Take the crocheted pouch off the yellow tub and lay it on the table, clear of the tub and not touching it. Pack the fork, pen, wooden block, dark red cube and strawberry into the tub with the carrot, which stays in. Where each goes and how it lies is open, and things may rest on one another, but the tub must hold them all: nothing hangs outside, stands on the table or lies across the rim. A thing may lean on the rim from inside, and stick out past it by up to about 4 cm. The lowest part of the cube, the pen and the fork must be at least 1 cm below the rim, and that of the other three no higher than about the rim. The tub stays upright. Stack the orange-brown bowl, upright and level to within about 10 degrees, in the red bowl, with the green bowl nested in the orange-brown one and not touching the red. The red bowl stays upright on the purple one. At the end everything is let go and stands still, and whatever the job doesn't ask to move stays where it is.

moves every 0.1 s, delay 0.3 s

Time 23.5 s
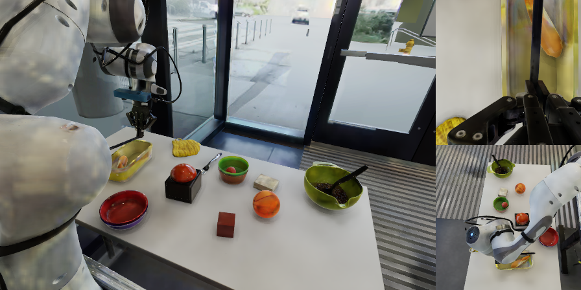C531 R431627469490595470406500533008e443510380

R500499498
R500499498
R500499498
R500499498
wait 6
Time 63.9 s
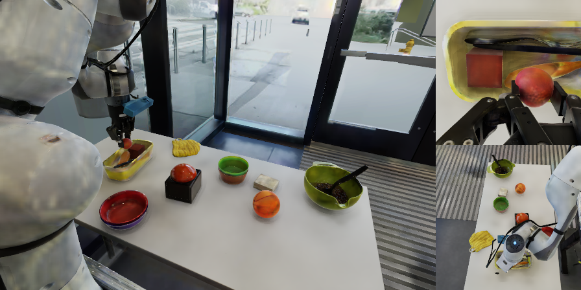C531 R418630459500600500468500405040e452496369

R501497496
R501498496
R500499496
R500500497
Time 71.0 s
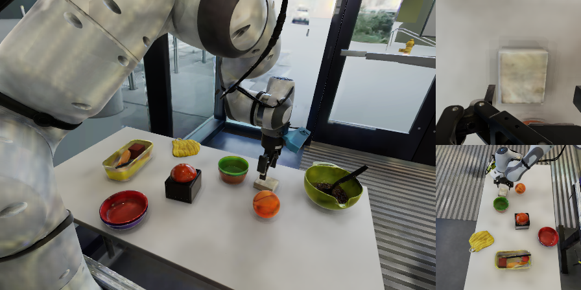C531 R556639426503600499444501417087e498506349

R495498501
R496499501
R497500500
hold
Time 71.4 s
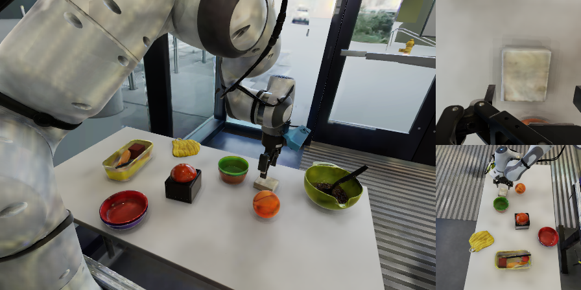C531 R556638427502600500445501416087e498506350

hold
hold
hold
R503513501
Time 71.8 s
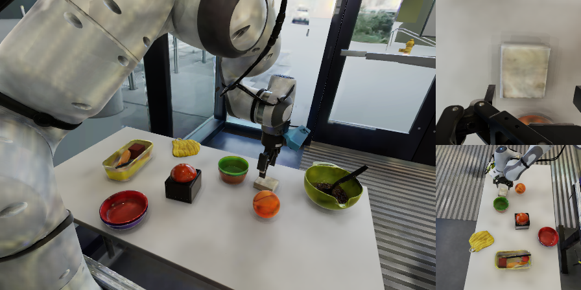C531 R555638427500600500445500416087e498506350

R505526502500501500500
R506538502
R507547503
R508543504
R508536505501500497500
R508523505501500496500
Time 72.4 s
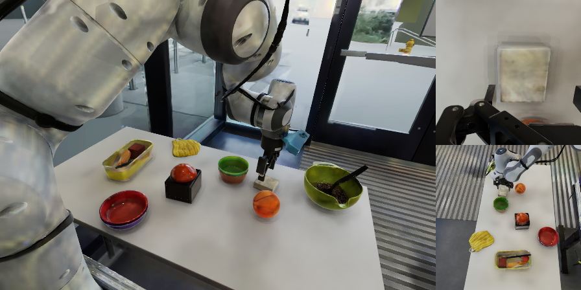C531 R555643427498600499445498417087e499509350

R508511505501500496500
R508504504501500496493
R508501503501500496493
R508502502501500496494
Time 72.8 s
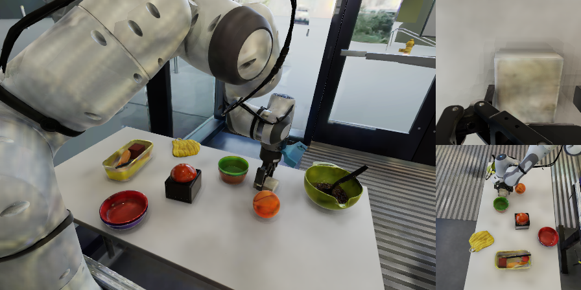C531 R555653427497600499444497417087e501515353

R506503501500500496500
R505503501500500497500
R503503500
R502503500
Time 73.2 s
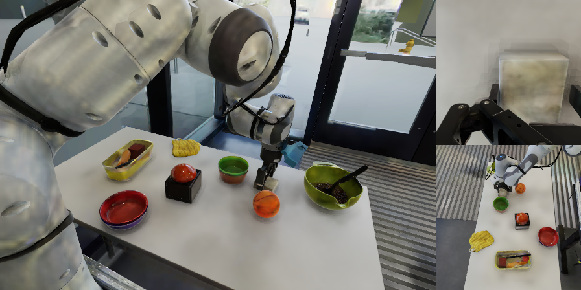C531 R556653428498600500444499417080e501516353

R501502499
hold
hold
R500499500500500500488
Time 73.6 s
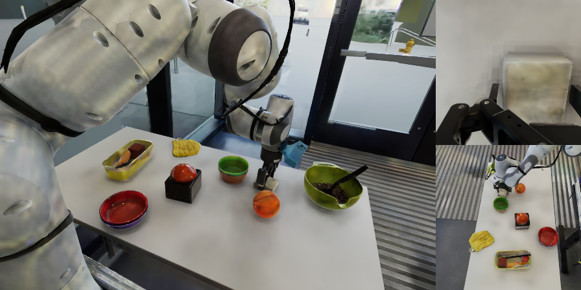C531 R556654428500600500444500417080e501516353

R500499500500500500488
R500499500500500500489
hold
hold
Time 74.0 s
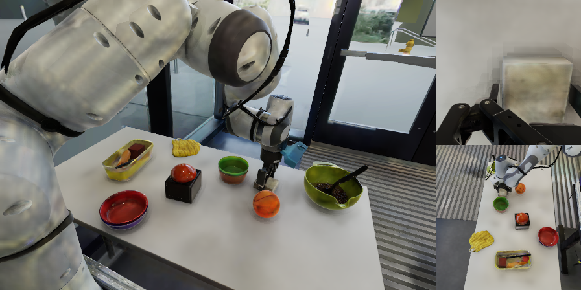C531 R557654428500600500444500417074e501517353

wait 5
R500499500500500500460
R500499500500500500460
R500499500500500500460
R500499500500500500460
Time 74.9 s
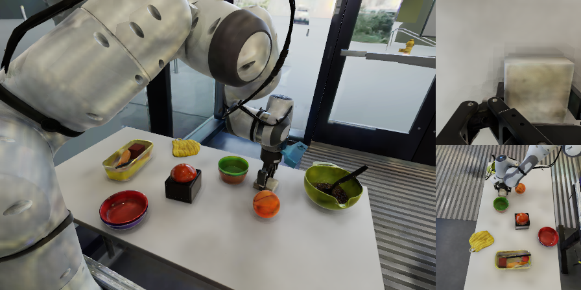C531 R557654428500600500444500417067e501517353

R500499500500500500460
hold
hold
hold
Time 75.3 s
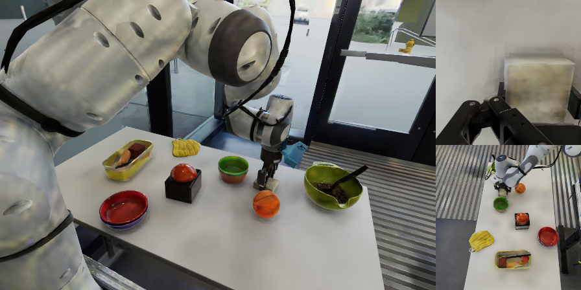C531 R557654428501600500444500417066e501516353

hold
R500487500
R500474500
R494452501
R486434501
R465424503499498502490
R447422504498497502490
R428432506498496503490
R416444507498496503490
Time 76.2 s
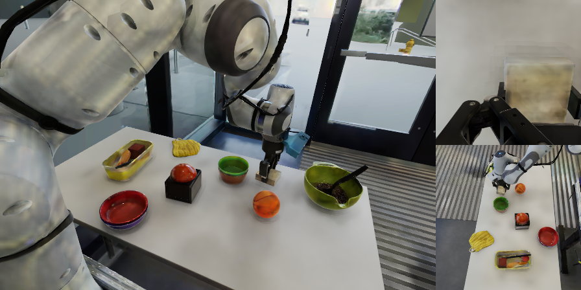C531 R558643431503600501444503417066e499511352

R408460509498496503490
R405470511498496503490
R404479512498496503490
R406483513499496503490
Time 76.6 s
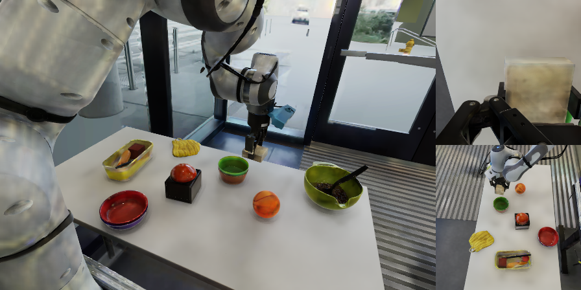C531 R541623438503600501448503414066e489496349

R408488514499496503490
R409491515499496503490
R411495516499496502490
R412497518499496502490
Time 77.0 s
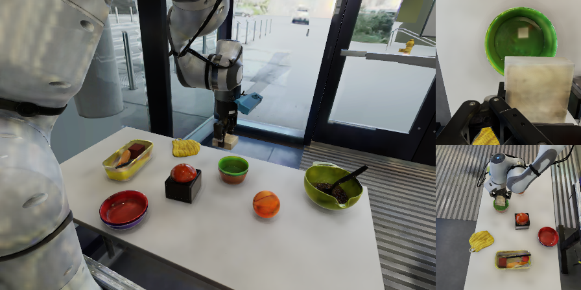C531 R517617444503600500453502412066e480489350

R413500518500496501490
R415502519500495501490
R416506519500495500490
R417511521500495500490
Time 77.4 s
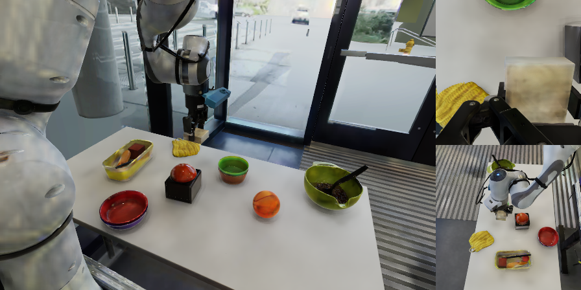C531 R490616452501600500457501410066e472487353

R418517524499495500490
R418521528499495501490
R420527531499495501490
R422530532499495502490
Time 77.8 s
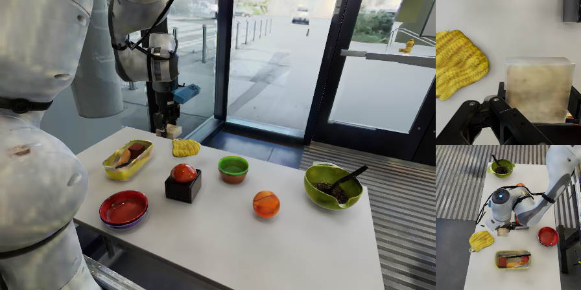C531 R463616458501600500461501408066e464487358

R438533527499496501490
R454534522498497501490
R477526515
R493516510
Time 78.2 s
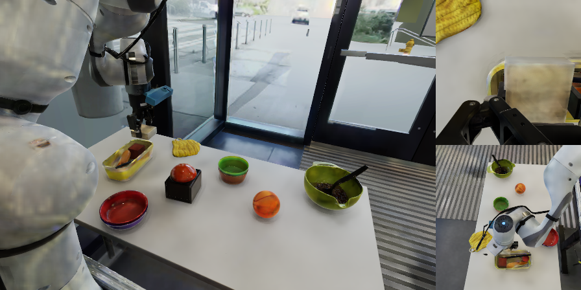C531 R434622466501600501467502406066e457494366

R502508506
R504503504
R502501501
hold
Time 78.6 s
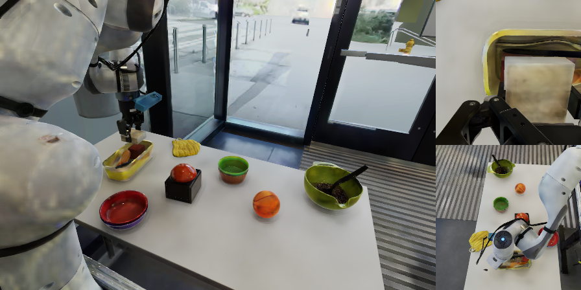C531 R425629469500600501469501405066e454500373

R500502500
R499503500
R498503501
R498502501
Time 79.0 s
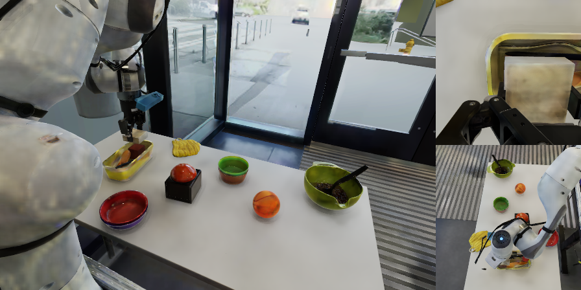C531 R426629470501600500468501405066e454501373

hold
hold
hold
hold
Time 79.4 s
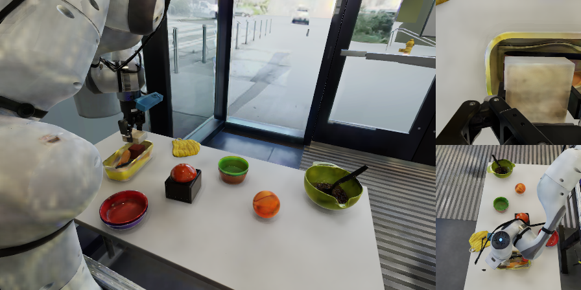C531 R425630470501600500469500405066e454502373

hold
hold
hold
R501511498
